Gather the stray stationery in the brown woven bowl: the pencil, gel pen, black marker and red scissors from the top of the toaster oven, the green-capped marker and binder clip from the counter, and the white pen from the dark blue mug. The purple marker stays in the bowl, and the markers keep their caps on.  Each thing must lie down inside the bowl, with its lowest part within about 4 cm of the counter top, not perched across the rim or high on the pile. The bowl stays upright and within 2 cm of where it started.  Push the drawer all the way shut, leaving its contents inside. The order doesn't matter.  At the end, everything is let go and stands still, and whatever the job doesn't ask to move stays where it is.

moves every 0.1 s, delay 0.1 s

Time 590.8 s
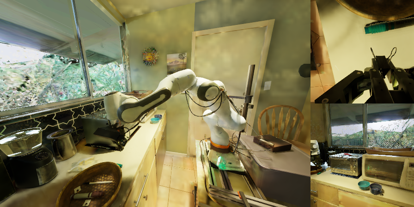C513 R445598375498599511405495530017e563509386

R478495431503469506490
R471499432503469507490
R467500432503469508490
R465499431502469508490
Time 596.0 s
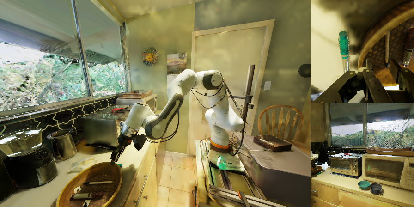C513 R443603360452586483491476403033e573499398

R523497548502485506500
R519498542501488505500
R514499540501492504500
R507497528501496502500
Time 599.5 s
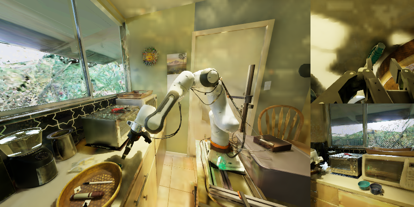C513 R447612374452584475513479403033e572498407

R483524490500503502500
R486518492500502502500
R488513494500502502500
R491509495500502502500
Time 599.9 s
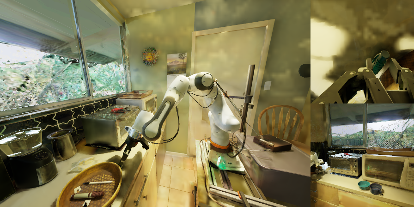C513 R444619372451584476513479403033e566503407

R492507495500502502500
R495505496
R496504496
R497502497500502502500
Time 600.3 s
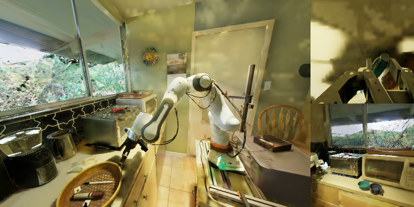C513 R442621372451584475513479403033e564504407

R497500497500502502500
R498500497500502502467
R498500497500502502467
R499501497500502501471
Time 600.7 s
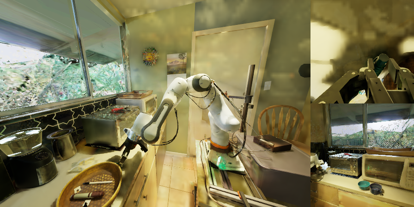C513 R442621372451583476513479403024e563505407

R500501497500502501480
R501501499500501500482
R502501500500501500482
R502501501500501500482
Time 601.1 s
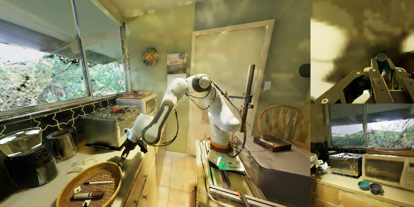C513 R441621371449583476512479403018e563505406

R502501501
R502501501
R502501501
R502501501
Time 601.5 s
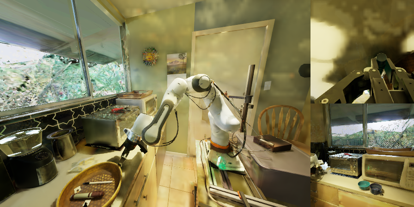C513 R441621371449583476511479403018e563505406

R502501501
R502501501
R502501501
R502501501
R502494507
R501486513
R500468517502499499490
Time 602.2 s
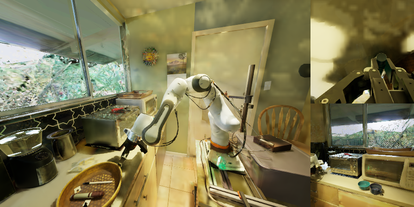C513 R441621371449583477510479403018e564504406

R500450519503499499490
R501430505506498499490
R502416491509498500490
R500426462512497500490
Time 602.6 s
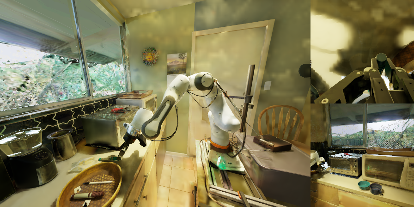C513 R439608376448583481512485402018e569501405

R498441440515497501490
R495471427514498501490
R490494422514498500490
R486517434513499500490
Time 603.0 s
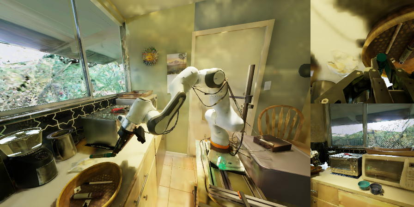C513 R441594356447584491516500401018e575498396

R480531446512500501490
R479538467510500501490
R480539483508500501490
R482534494505501501490
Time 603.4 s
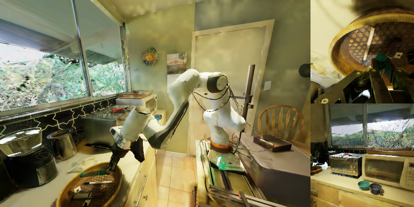C513 R440604343447585498517509402018e570502388

R484528499503501501490
R486520498
R488515496
R489511494
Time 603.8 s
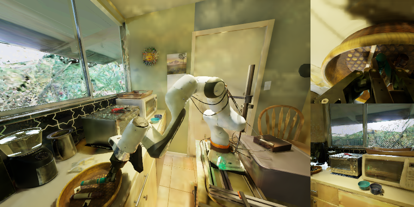C513 R438615343448585502516513402018e565508384

R490509494
R490504494
R490500494
R490497494
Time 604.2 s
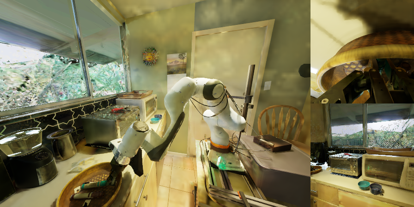C513 R438619343447585502516513402018e564509383

R490495495
R492496496500500501514
R494498497500500501510
R497500499500500500510
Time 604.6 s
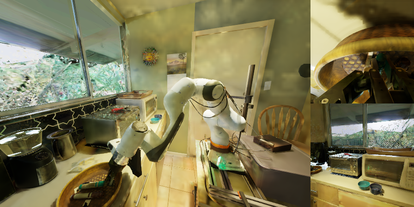C513 R436618342446584502516513402026e563510382

hold
hold
hold
hold
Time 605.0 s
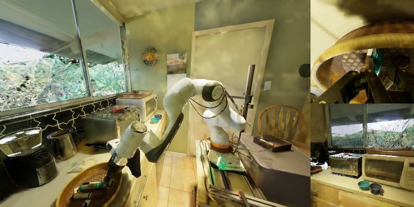C513 R435618342446584502516513402028e563511382

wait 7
R502500500
R502500500
R502500500
R502500500
R502500500
R502500500
R502500500
R502499499
hold
hold
hold
hold
hold
R501489501
R501480501
R501462502
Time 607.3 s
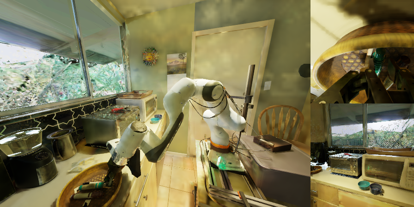C513 R436617342446584502516512402028e563510383

R501448504500501500500
R501434512499502499506
R500426520499504498506
R499424532499505498500
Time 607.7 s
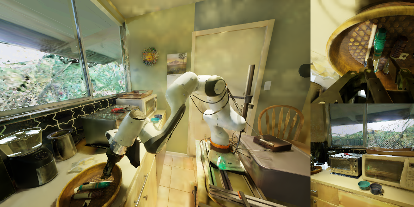C513 R436602343447585502514511402032e568505387

R498426541499505498500
R497432547498506498500
R496436551498506497500
R495440553498507497500
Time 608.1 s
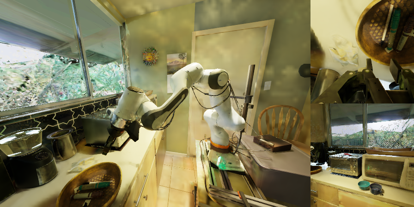C513 R436580356450586504508509401034e576497394

R493441554498507497500
R491445557497508497500
R489447559497508497500
R487452564497509497500
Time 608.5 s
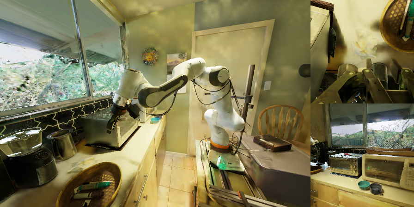C513 R436559375454589506499506400034e581494400

R485456567498509498500
R483462571498509498500
R481467574498510497500
R479474577498509497500
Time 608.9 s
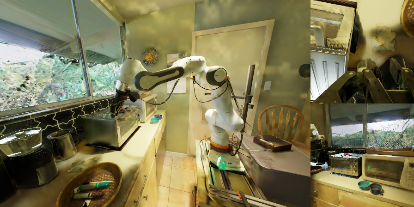C513 R435546396458591507490503401034e582493404

R475478579498509498500
R471486581499509498500
R469492582499508498500
R468497582499507498500
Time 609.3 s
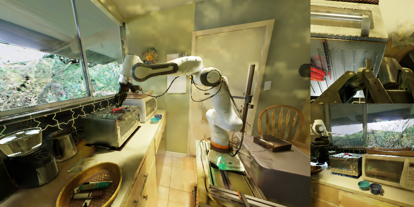C513 R433539420462592507481500402034e577495409

R467500582500507499500
R468501576500506499500
R469501569501505500500
R472501553501503500500
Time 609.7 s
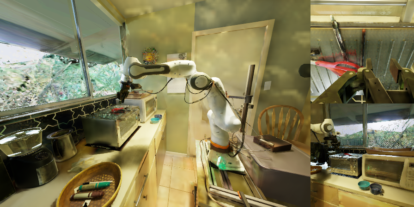C513 R430538443465593507476498403034e569501414

R474502541502503500500
R478502524502502501500
R481503513503501501500
R484503507503501501500
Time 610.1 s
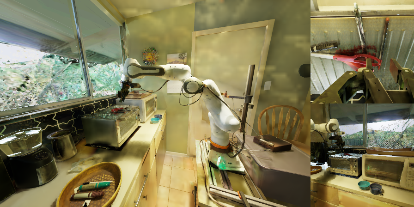C513 R427538452465594507474498403034e562506418

R487503505
R488503506
R489504506
R490504506
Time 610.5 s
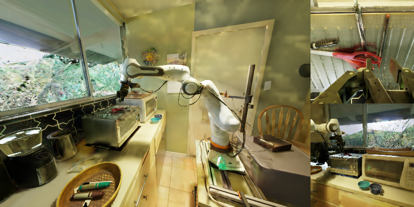C513 R425538452465593508475499403034e560508418

R493504505
R496501502
hold
R501498499
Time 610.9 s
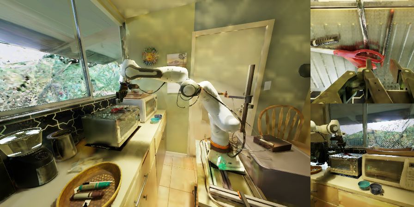C513 R423539453465593509474500403034e558510419

R502498500
R503499500
R503500500
R503500500
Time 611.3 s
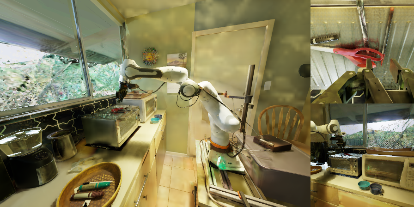C513 R423539453465593510474500403034e558511418

R503500500
R503500500
R503500500
R503500500
R500507495499500499500
R497515491499499498500
R493526484499498496500
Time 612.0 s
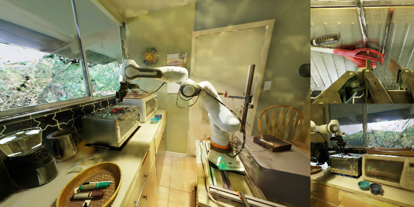C513 R423540453465593510473500404034e558511418

R488535479499498495500
R486536482499498496500
R486534487500499497500
R487529494
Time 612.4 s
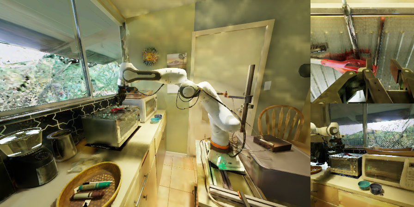C513 R422548447470595507475500403034e556512417

R488524498
R489522500
R489523501
R489520501
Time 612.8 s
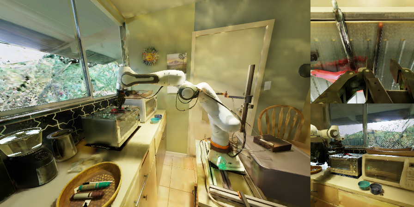C513 R421555446472596507475500403034e554514417

R490518501
R491514500
R491512500501499503500
R492508500501499503500
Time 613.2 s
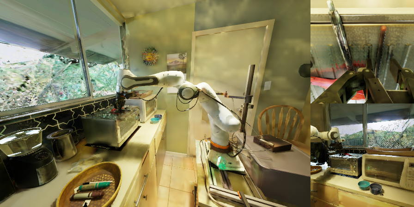C513 R420560446473596507475500403034e554514417

R493505500
R494503500
R494503500
R494503500501499502466
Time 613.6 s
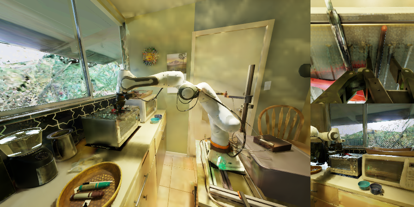C513 R419561446472596507475500403034e554514417

R494504500501499502466
R496504501501500502470
R498504502501500501480
R501505503500500500489
